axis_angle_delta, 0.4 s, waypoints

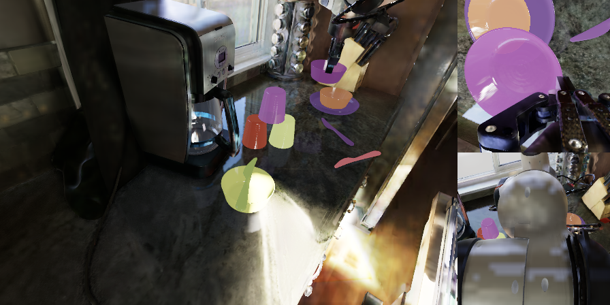R 528 -277 177, 11 -22 -97, -36 90 -24, 2. Camera 264 531 430, 51 -61 -61, -76 -65 2

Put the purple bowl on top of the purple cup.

position: -1.3 16.2 6.4; rotation: -0.03 0.05 1.00 24.9; gripper: 0.0
